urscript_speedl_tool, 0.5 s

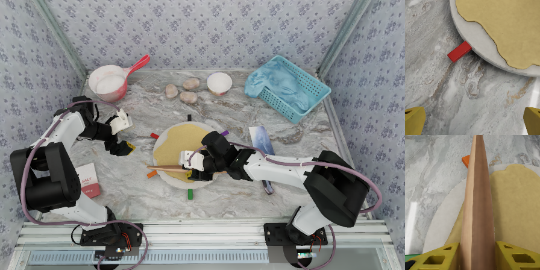R -53 771 314, -74 66 12, 2 -15 99, 27. L -273 756 429, 59 77 22, 36 -1 -93, 80. Camera 857, -1 86 50, 100 1 0

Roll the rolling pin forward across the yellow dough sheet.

speedl(in_tool([-0.024, 0.001, 0.031, 0.13, -0.08, 0.06]), a=5) # right
rq_move(209) # right
speedl(in_tool([0.000, 0.000, 0.000, 0.00, 0.00, 0.00]), a=5) # left
rq_move(35) # left
